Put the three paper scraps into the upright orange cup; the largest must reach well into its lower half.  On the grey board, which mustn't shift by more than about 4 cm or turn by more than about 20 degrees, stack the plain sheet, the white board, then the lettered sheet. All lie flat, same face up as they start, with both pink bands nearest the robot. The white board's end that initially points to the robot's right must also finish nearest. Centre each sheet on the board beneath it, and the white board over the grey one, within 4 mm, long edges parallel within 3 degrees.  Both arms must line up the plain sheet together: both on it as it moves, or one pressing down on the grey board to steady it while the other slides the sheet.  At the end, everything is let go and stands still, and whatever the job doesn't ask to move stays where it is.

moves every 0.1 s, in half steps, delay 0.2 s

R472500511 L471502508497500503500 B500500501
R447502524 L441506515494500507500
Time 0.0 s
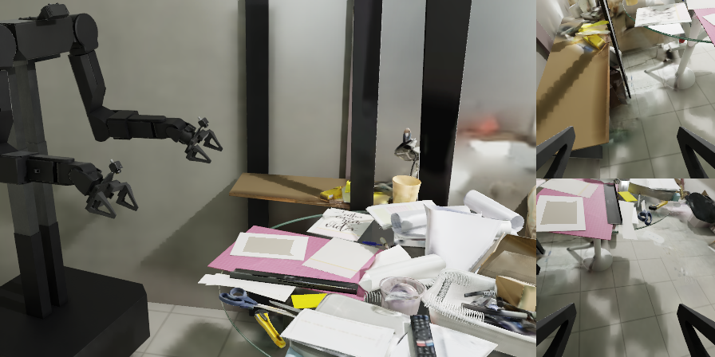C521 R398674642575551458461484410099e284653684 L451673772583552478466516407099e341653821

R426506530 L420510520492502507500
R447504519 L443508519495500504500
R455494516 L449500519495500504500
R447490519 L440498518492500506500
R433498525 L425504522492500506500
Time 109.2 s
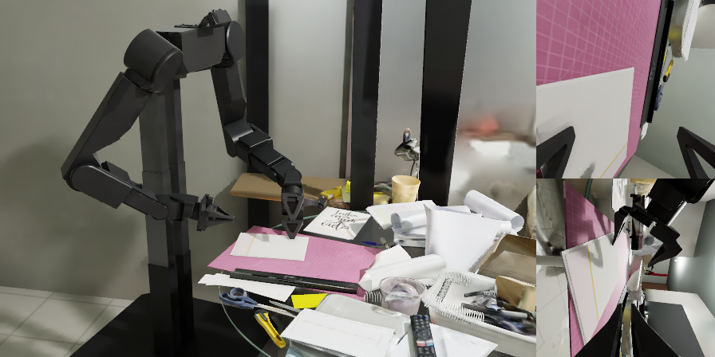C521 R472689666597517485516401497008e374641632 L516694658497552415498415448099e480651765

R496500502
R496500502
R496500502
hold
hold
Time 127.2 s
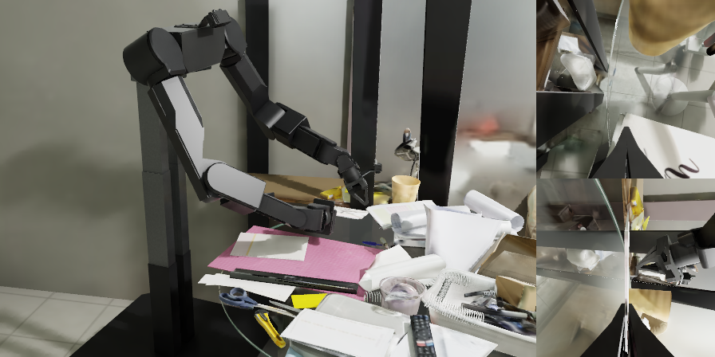C521 R548691680541530586513405528003e465638616 L581700720547587489496490401000e508634776

L497512503
L499512503
L498512501
L498510501
L498506501
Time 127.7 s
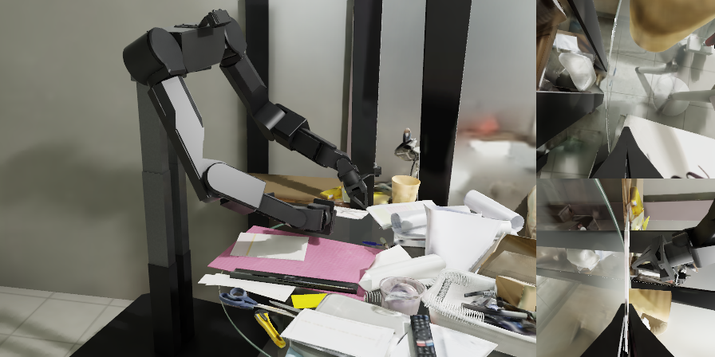C521 R548691680541530586513405528003e465638616 L581703720547587489495490401000e508635775

hold
hold
hold
L500502500
L500504500
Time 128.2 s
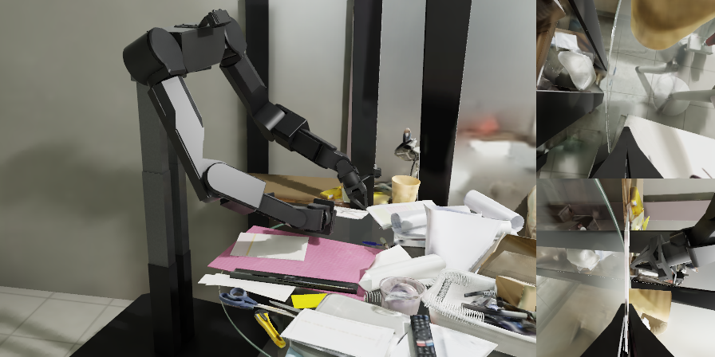C521 R548691680541530586513405528003e465638616 L581704720547588489496490401000e508635775

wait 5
L500502500
hold
hold
hold
hold
R502500506500500500514
R505502511500498500509
R507502517500494500507
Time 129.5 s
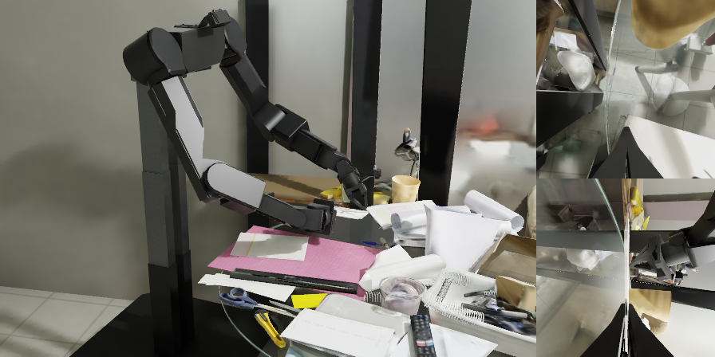C521 R548691680541530586513405528005e466638617 L581704720547588489496490401000e507635774

R509500518500492500500
R515496511499494498500
R513496510497492499500
R509500511498490501500
R510498515499490498500
